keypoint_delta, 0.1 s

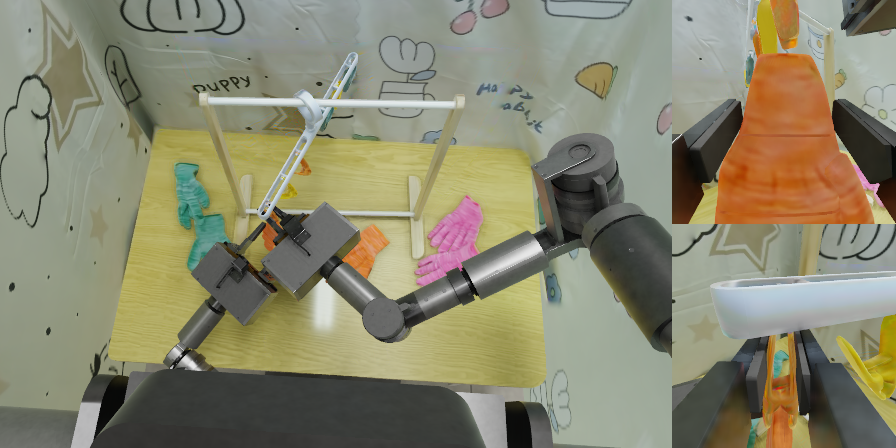R -121 816 336, -70 16 69, 70 0 71, 12. L -125 906 317, 63 -33 70, 74 0 -67, 52. Camera 1148, 0 93 36, 100 0 0

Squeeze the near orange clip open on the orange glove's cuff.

R500500500508500508492500492 L500492499483501515517502485
